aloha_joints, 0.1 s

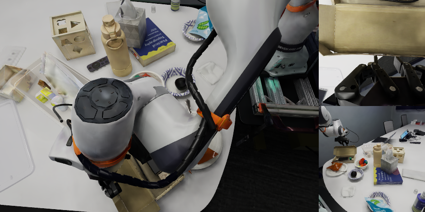R joints 43 47 0 -80 -1 146 2, 599 551 149, 24 21 -95, -66 75 0, 41. Camera 440 581 666, 4 -45 -89, -100 -8 0
[0.747, 0.816, -0.003, -1.393, -0.018, 2.554, 0.027, 0.47]

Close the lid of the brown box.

[0.752, 0.642, -0.005, -1.621, -0.016, 2.514, 0.038, 0.47]
